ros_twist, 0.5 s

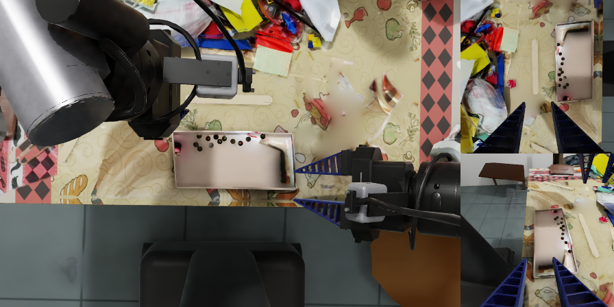R 244 -120 81, 0 85 -53, 100 -1 0, 39. L 368 42 112, -1 -37 -93, -100 1 0, 40. Camera 302 -2 715, -2 -3 -100, 1 -100 3

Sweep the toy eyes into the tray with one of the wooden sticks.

finished: true
